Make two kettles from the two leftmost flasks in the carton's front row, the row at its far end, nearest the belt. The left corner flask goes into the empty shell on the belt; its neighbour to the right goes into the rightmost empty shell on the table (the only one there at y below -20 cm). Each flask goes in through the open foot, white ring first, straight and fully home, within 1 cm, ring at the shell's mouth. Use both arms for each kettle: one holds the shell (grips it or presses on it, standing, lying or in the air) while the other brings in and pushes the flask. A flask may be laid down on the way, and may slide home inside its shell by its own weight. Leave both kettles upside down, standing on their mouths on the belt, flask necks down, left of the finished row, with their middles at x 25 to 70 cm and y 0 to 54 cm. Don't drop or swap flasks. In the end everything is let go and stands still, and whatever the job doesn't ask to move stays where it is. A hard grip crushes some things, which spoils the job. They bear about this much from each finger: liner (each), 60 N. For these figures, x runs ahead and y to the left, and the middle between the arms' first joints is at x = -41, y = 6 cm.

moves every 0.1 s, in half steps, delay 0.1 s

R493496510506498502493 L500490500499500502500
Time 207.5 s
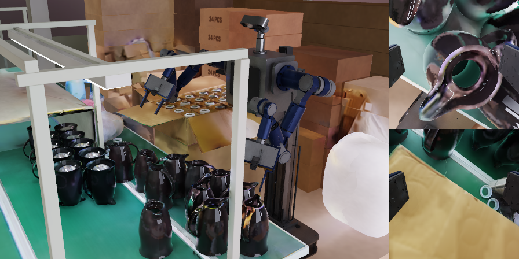C520 R440657759454583469415468541086e468650820 L553683596477596486406481528086e592667640

R481490521514498504493 L499480497495502504500
R466480544532494507500 L491460496490506508500
R451472566547488510500 L483442496488508511500
R439462587557482512500e448394549 L455438496484512513474
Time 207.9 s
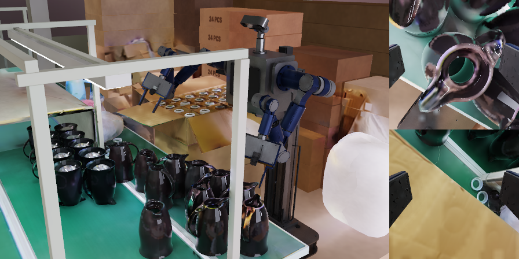C520 R434654767453587485413458526080e463641823 L552676597471594482408478532086e590665639

R434458605567478511500e457384560 L430438497481518514474
R442456612568470507500 L417450495484520513490
R451456616567464501500 L410462495485518512500e471482504
R476460611554458491500 L406474497486518510500e476486508
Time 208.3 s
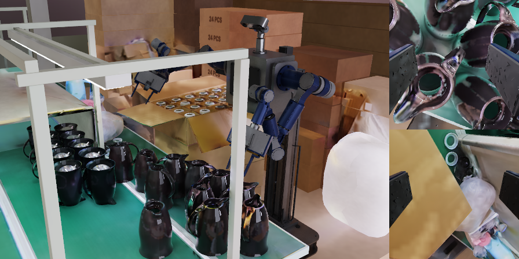C520 R422646790449584517415453479080e458620837 L535666596460589476415475547061e585662638

R498466607545454480500 L408482497487518508500
R531478590529452467500 L410494495486520510500
R554484577516452455500 L406504493487522513500
R578496557500456447500 L407516491488522514500
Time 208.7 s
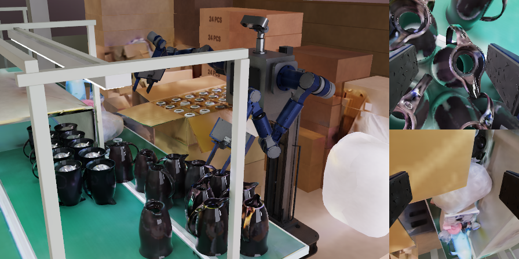C520 R428642809464591519423483438080e467600856 L515664596450582474425473561060e583661639

R599504540488462439500 L407524488488522514500
R613514522475478440500e605390556 L411534489490522515500
R616522499461490440500 L414540488491522518500
R618530478452500442500 L418546486491522518500
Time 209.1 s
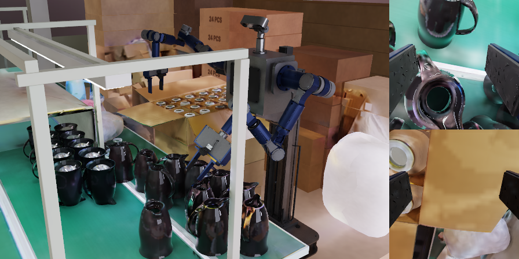C520 R453646813508600496436502423080e487576872 L495671595436574478440471575060e588664637

R615534464449512447500 L421548485492522516500
R610536454447522450500 L423552485492522516500
R605538447446528452500 L426554484491522518500
R587534450453526462500 L438548485493518514500
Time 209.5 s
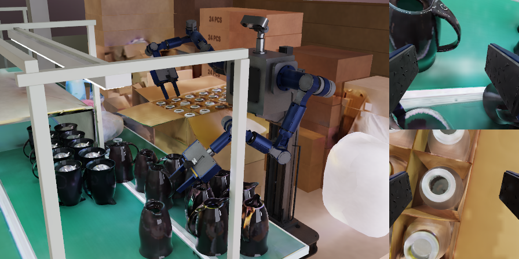C520 R477654803541579455427499432080e499571877 L478683593424564486458470586060e592665634

R571530459463524468500 L450538485494514513500
R546520471476518479500 L465524488496510509500
R528512483487512487500 L481514492498506506500
R511504491494506494500 L490504493
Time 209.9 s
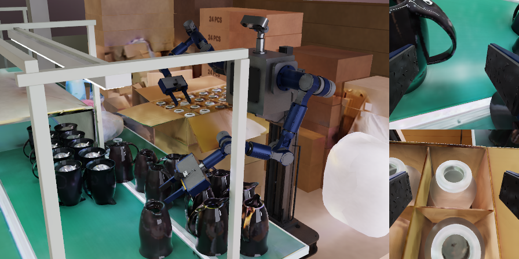C520 R488658796545561435418499443080e502570877 L470690592419558491468469589060e594665631

L497498493
L499496494
L499496494
L499496494
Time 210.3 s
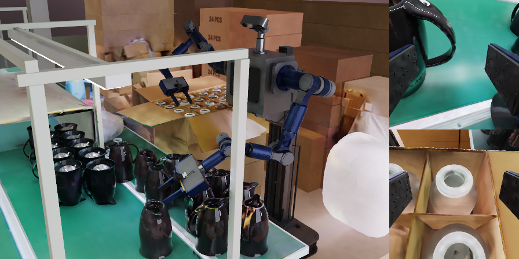C520 R488659796545560434418500443080e502571877 L470690591419558491468469590060e594665631

L501498496
hold
hold
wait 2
R504512493500500500492 L487508501500500500470
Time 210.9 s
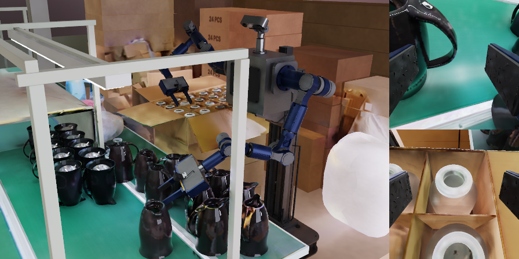C520 R488658796545560434417500444080e501571877 L470690591419558491468470590060e593665630

R511524488500500500492 L476518501499502502470
R523540472 L457530500498504503489
R531550461 L443540498
R528540466 L451532498
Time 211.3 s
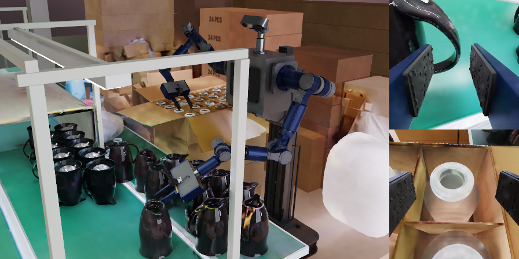C520 R492666790544560434417500444073e498573877 L462697590418557491469470590031e590662629

R523530470 L458522498499500502500
R516522477 L471516497
R512516482e493516503 L478510497
R507508490499500502460e499512504 L488504499500500500469
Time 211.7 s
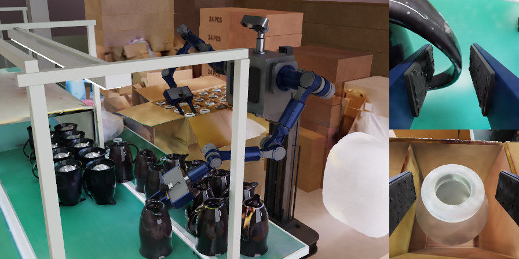C520 R496672786545560434417500444073e494575876 L455701589418557491469470590031e584658629

R501502498499500502460 L496500499500500500469
R500500500500500500460 L500500500500500500489
R500500500500500500460 L500498500499500502489
R500500500500500500460 L500500500499500502489
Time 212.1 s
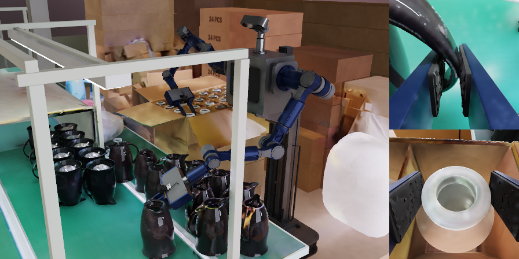C520 R496672785545560434417500444058e494577876 L455702590418556491469469590011e583657628

hold
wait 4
R500488500 L500490500
R500474500 L500480500
R500452500 L500464500
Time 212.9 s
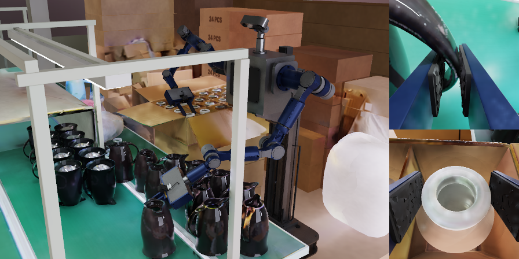C520 R496670785545560434417500444058e497575877 L455700590418556491469470590011e583657629

R500436500 L500452500
R500418500 L497436501
R500406500 L497428501
R499404502 L500426500
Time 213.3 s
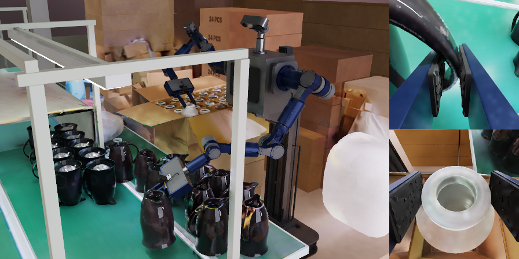C520 R496653785545560434417500444058e505572879 L455687590418556491469470590011e582656628

R499404502 L500426500
R500404500e537510513 L500426500
R502402501e527518513 L498426499
R499412494498496503490 L500430500
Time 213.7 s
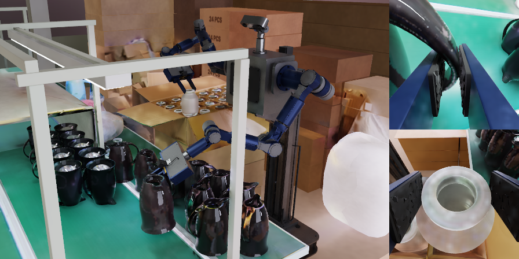C520 R496631785545560434417500444058e511572881 L455671589418557491469470590011e579653626

R499422487495492504490 L504432501
R498442453488476514490 L519430503499500509490
R500454421483460525490e372558475 L532422507497500515490
R506480398492460533490e341568449 L543416515501500520490
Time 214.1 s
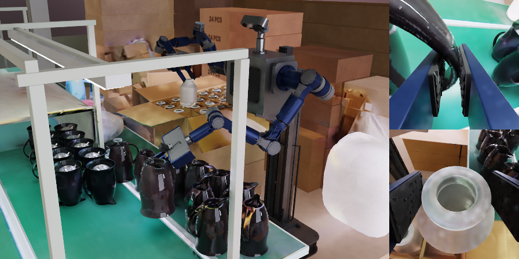C520 R496618776550560438428488431058e499578877 L458655591415551491471469591011e580653626

R511506387500466539490 L550416522505502525490
R514532389508478539490 L557426533512504532490
R515552395515488539490 L560432543519506537490
R516566400519496539490 L563450557525508541490
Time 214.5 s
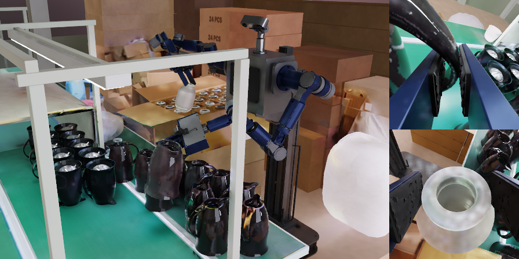C520 R498625753539578451446476419058e467591854 L470637597405530496482456588011e589662632

R520574405522502539490 L565464568531510547490
R522580414525506538490 L574482569535510545490
R521584418528508538490 L580486568536508543490
R521590422529512536490e498504270 L587498561533504537490
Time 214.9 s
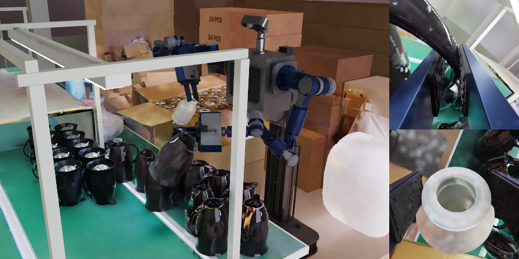C520 R501643734512594467447478418058e451595812 L485630612400495506508435575011e607673647

R521592425526514537490e530514279 L591502551530500530490
R522596431527512535490 L595502545528496526490
R521600437527514535490 L596502540528494523490
R517604446528516533490 L597504538527494521490
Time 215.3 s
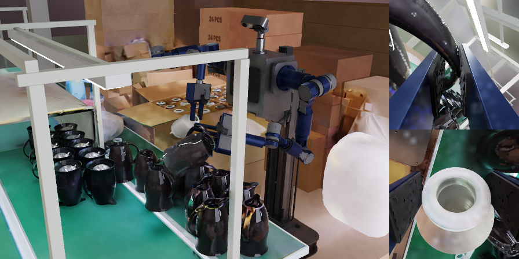C520 R504663719483598487443480421058e460598771 L506628621404472500522424561011e629676666

R517606453528514531490 L599502535525494519490
R514610461528516531490e603566396 L601500532525492519490
R512612467526516529490e611576413 L601506529525490517490
R512616479524516528490 L605500527525490517490
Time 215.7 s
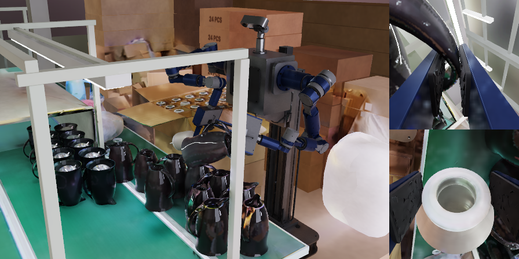C520 R506687711461591511437482424058e481609747 L527627629410459488531419549011e647668687

R512616486524516526490 L603502526523490516490
R508610496520516521490 L595502523522490514490
R505600503518514517490 L589502518521490512490
R502582504512508511490 L557500512514494507490
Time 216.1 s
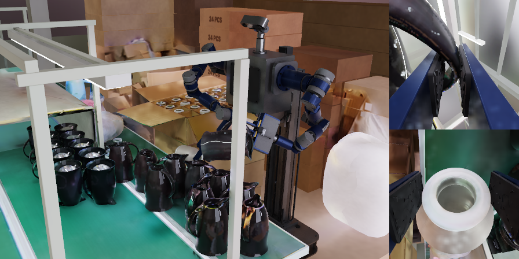C520 R506711709449580530431483429058e502622738 L548627634416452474536415539011e653654708

R504562505506504506490 L526504505506498502490
R502542501 L511500502
R502530501
R502522501
